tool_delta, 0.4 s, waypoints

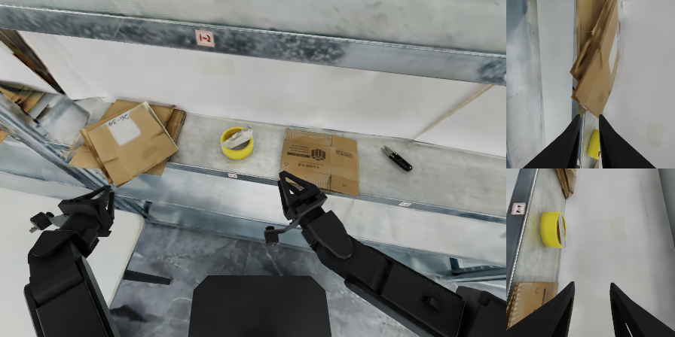R 65 441 221, -51 1 86, -1 -100 0, 36. L -351 495 217, 1 40 92, 1 -92 40, 19. Base. Camera 565, 0 87 49, 100 0 0

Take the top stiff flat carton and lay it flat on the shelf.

R500500500499499501499 L497509502492499503501 B500500500
